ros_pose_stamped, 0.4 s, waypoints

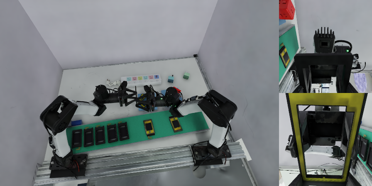R 246 -5 214, -1 100 2, -2 2 -100, 57. L 292 11 212, 2 -100 0, 4 1 100, 56. Camera -180 -6 967, 55 -1 -84, -6 -100 -3
right_pose: {position: {x: 0.2464, y: -0.0051, z: 0.2138}, orientation: {x: -0.700, y: 0.004, z: 0.008, w: 0.714}}
right_gripper: {position: 0.0569}
left_pose: {position: {x: 0.2921, y: 0.0115, z: 0.2119}, orientation: {x: 0.705, y: 0.022, z: -0.010, w: 0.709}}
left_gripper: {position: 0.0564}

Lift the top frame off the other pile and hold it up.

right_pose: {position: {x: 0.2458, y: -0.0049, z: 0.2138}, orientation: {x: -0.700, y: 0.004, z: 0.008, w: 0.714}}
right_gripper: {position: 0.0437}
left_pose: {position: {x: 0.2915, y: 0.0119, z: 0.2119}, orientation: {x: 0.705, y: 0.022, z: -0.009, w: 0.708}}
left_gripper: {position: 0.0410}
